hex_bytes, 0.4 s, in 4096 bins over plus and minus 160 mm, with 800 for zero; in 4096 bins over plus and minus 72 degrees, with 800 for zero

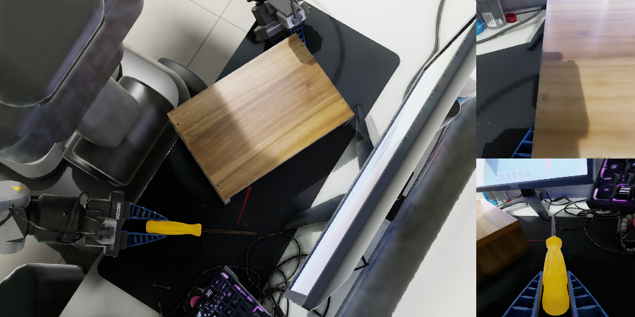R -150 1157 87, 95 31 -4, -10 18 -98, 27. L 131 1193 446, 49 46 -74, -83 0 -55, 13. Camera 1209, 0 98 19, 100 0 0

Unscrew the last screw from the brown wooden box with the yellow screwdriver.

AC688C9FA9A467578FFFF7A989C76989D7FF7B4FFF
